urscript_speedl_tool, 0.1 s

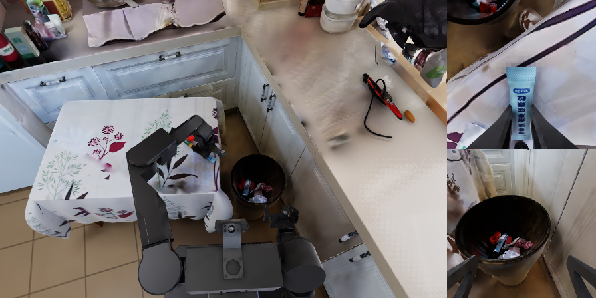R 252 1131 398, -5 34 94, 100 -1 6, 99. L -74 1041 610, 0 100 -1, -54 -1 -84, 20. Camera 1054, 1 85 53, 100 -1 0

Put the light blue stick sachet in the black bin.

speedl(in_tool([0.000, 0.000, 0.000, 0.00, 0.00, 0.00]), a=5) # right
rq_move(2) # right
speedl(in_tool([0.020, -0.006, -0.187, 0.01, 0.09, -0.06]), a=5) # left
rq_move(217) # left
